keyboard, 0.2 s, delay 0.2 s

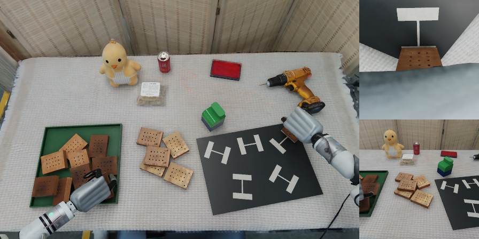R 398 811 333, 19 97 17, -63 -1 77, 65, tips -21 85 135, -30 139 150, -37 81 95, -41 87 70, -53 92 57. L -301 850 155, -21 83 51, 94 2 35, 82, tips 0 76 138, 12 148 148, 23 82 97, 37 84 82, 59 86 88. Camera 902, -2 91 41, 100 2 0

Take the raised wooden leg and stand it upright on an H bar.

R> x45 L> a1 f1 w1 z6
